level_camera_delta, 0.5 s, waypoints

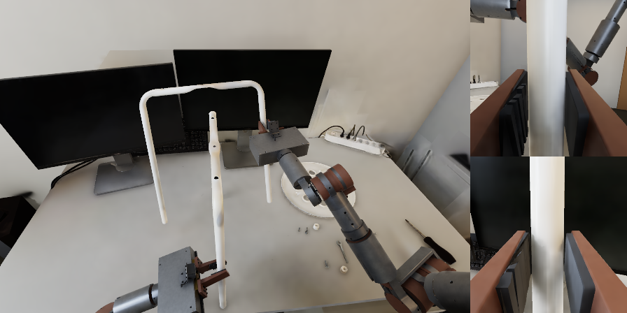R 100 398 593, -27 0 96, 96 -6 27, 19. L -23 535 212, 93 -27 25, 24 -7 -97, 19. Base. Head 0 42. Camera 761, 1 67 75, 100 -1 0

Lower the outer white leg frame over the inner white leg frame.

R524507354533499512481 L500500500500500500481 B500500500 E500499
